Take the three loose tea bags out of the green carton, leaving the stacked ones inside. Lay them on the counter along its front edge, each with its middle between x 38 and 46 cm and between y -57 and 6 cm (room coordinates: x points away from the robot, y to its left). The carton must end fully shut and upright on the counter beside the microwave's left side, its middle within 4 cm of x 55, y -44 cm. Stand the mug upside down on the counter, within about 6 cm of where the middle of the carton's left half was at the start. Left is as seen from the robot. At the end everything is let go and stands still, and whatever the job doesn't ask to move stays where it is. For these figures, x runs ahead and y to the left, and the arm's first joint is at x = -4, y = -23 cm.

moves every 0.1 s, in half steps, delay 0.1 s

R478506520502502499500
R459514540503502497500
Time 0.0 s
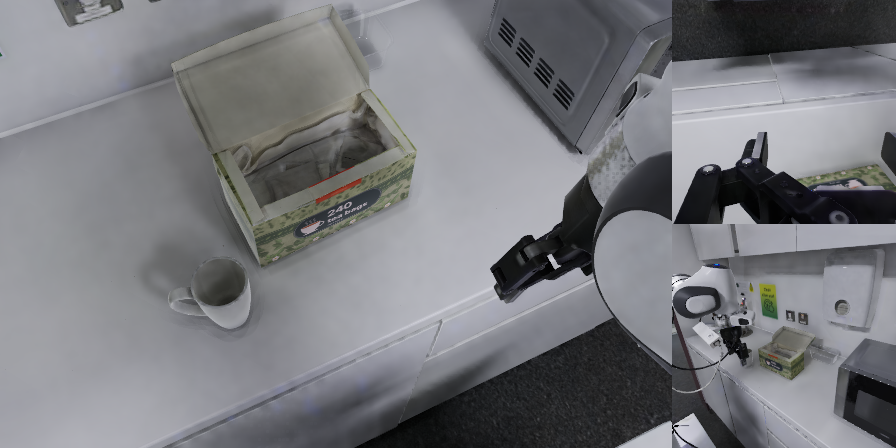C560 R549633313487599503407489464088e588575197

R439520560503504497500
R444516551
R438516558501504497500
R434512564501506497500
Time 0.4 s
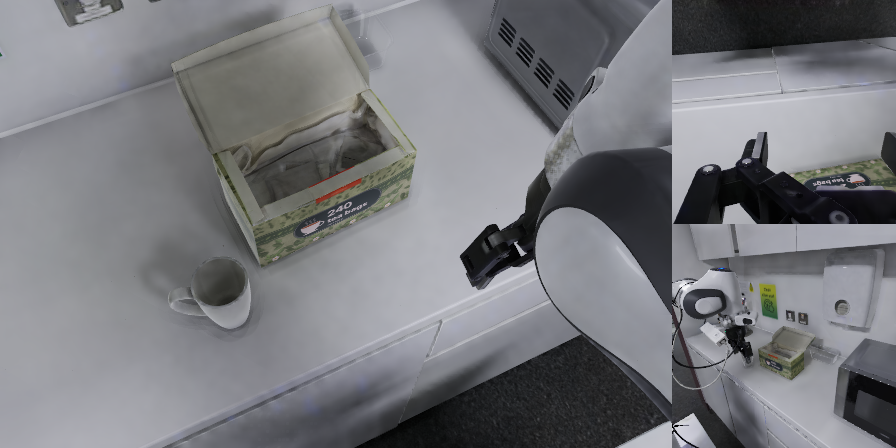C560 R543636319489599504407491465088e586572201

R425510572504506498500
R438506558
R435508561502506499500
R432508565502506499500
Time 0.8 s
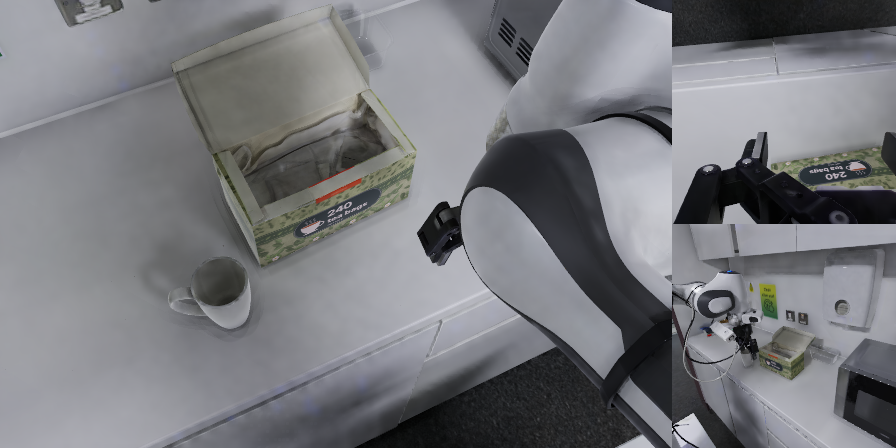C560 R534639327492599506406494466088e581568211

R425510572504506498500
R438508558
R435510561502506499500
R433510566502506499500
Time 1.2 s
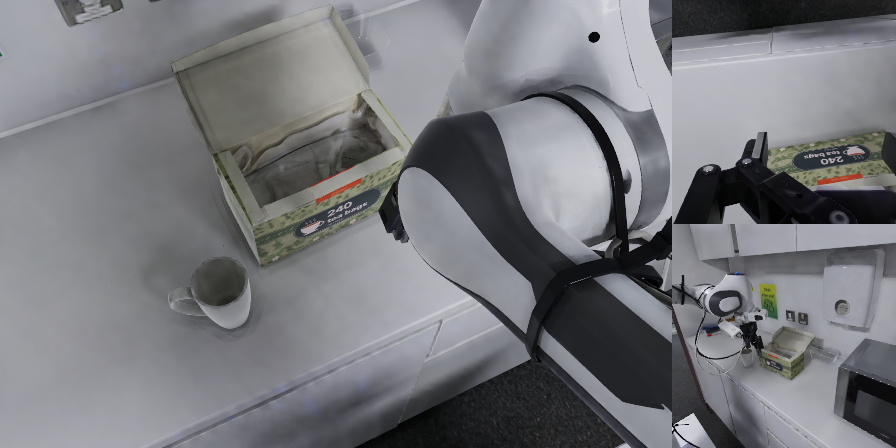C560 R526642335493599508405496468088e577565220

R425510574504506498500
R439508560503506497500
R438510562503506497500
R437512567505506496500
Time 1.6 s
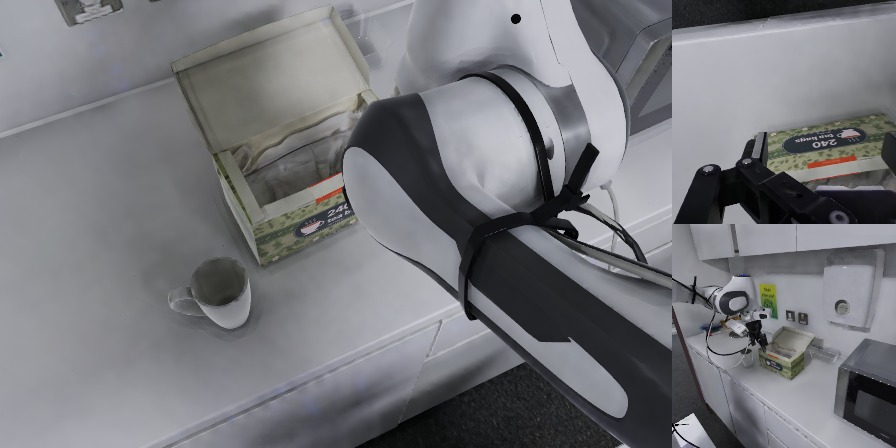C560 R517644343494599509405497470088e572563229

R431512576506506493500
R445508563504504494500
R441510565504504494500
R439512570505504496500
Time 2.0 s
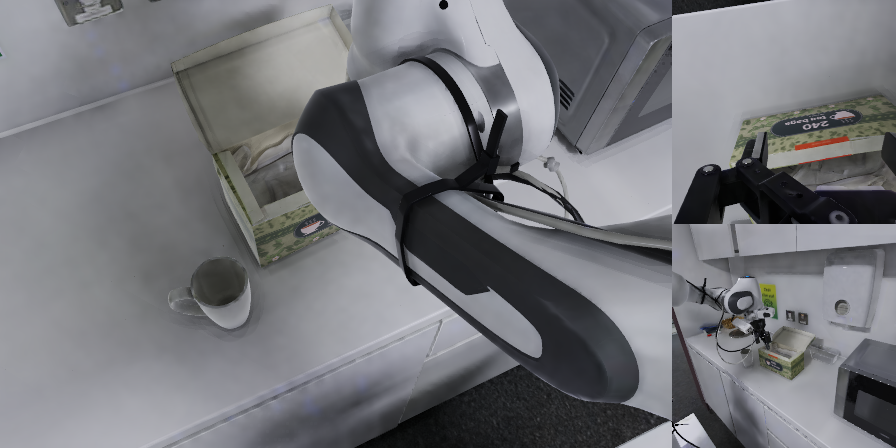C560 R509647350496599510404499471088e567563238

R432512578507506495500
R445510563505504496500
R440512568504506494500
R437512571506506493500
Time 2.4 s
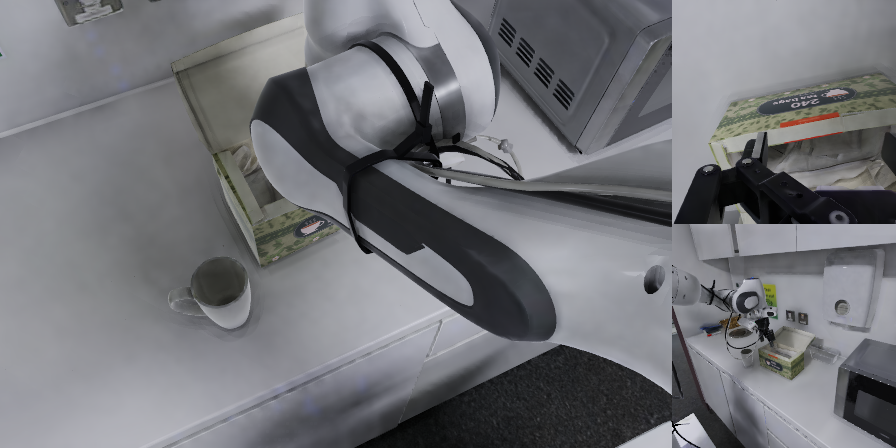C560 R501650358498599512404501472088e562565247

R433512575507506495500
R443510564505504496500
R448508560505504496500
R454506555505504496500
